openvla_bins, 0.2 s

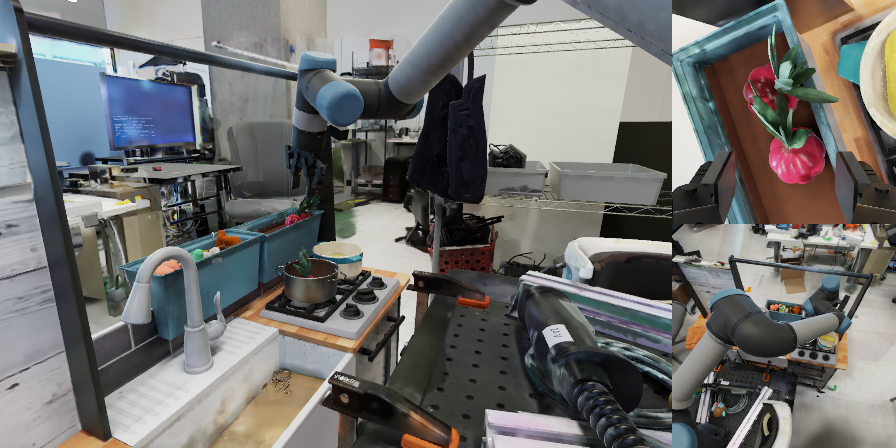R -81 -88 939, -16 82 55, 65 50 -57, 48. Camera 502, 0 -97 -25

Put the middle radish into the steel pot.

128 128 129 128 120 122 143
